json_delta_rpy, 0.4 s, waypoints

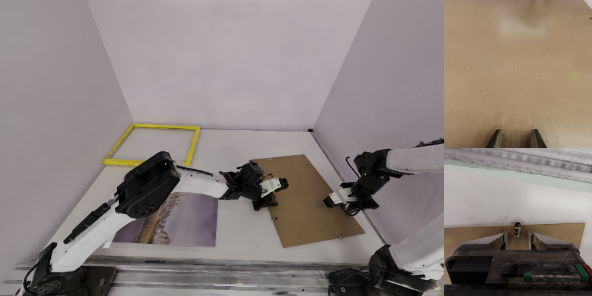R 240 -469 17, -3 1 -100, -99 -14 2, 27. L 266 -201 15, 6 -82 -57, -100 -7 -1, 26. Camera -89 6 590, 76 0 -66, 2 -100 1

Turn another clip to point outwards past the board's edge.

{"right": {"position": {"x": 21.7, "y": 0.8, "z": 28.3}, "rotation": {"roll": -0.1, "pitch": -0.4, "yaw": -17.4}, "grip": 0.44}, "left": {"position": {"x": -1.0, "y": 1.0, "z": -1.7}, "rotation": {"roll": 0.3, "pitch": 0.3, "yaw": -0.1}}}
